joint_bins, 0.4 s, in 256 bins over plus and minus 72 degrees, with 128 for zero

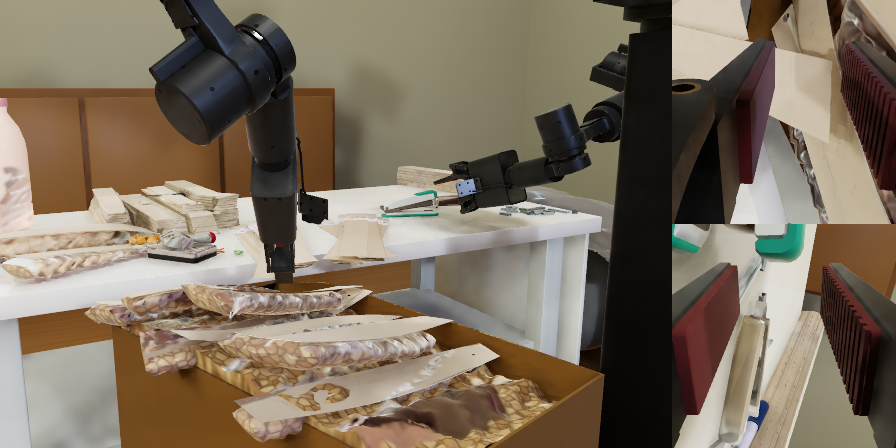R joints -66 95 29 -75 -53 95 9, 496 -196 52, 93 -27 -25, 28 7 96, 35. L joints 106 30 -29 -110 77 35 -39, 294 376 41, 55 -46 -70, -53 45 -72, 29. Camera -352 856 257, 73 -65 -20, -66 -75 0

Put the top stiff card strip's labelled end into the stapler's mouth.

128 110 150 79 169 134 106 139 125 132 128 130 123 126 133 86
